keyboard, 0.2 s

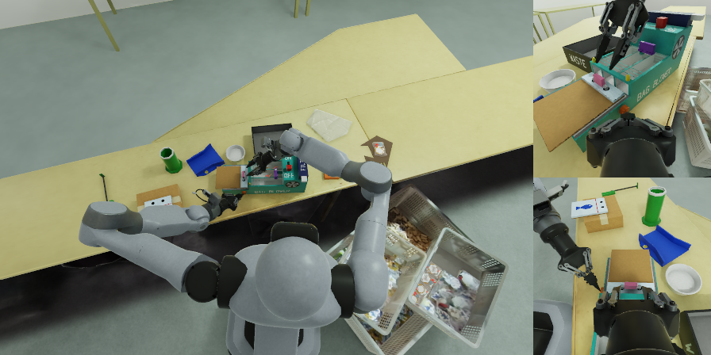R -88 1140 632, -65 76 -2, -3 0 100, 45. L -112 1216 544, 56 58 59, 73 0 -69, 0. Camera 1249, 0 89 46, 100 0 0

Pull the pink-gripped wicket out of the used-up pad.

R> a13 f19 s1 x1
